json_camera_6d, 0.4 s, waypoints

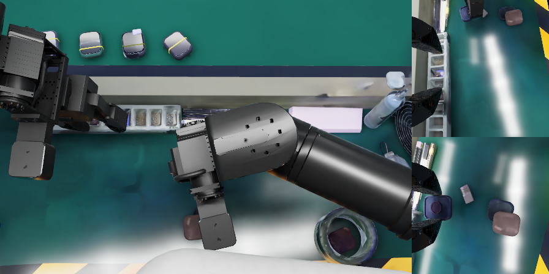R -17 51 831, -5 10 99, -97 23 -7, 37. L -179 -16 777, 17 29 94, -98 -3 19, 55. Camera 864, 0 -30 -95
{"right": {"position": [-0.017, 0.051, 0.831], "rotation": [0.231, 0.969, -0.085, -0.972, 0.225, -0.069], "gripper": 0.037}, "left": {"position": [-0.179, -0.016, 0.777], "rotation": [-0.086, 0.956, -0.280, -0.981, -0.033, 0.191], "gripper": 0.055}}

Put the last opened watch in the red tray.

{"right": {"position": [0.012, 0.066, 0.815], "rotation": [0.152, 0.982, -0.109, -0.988, 0.147, -0.047], "gripper": 0.024}, "left": {"position": [-0.177, -0.015, 0.776], "rotation": [-0.087, 0.955, -0.283, -0.980, -0.032, 0.195], "gripper": 0.056}}
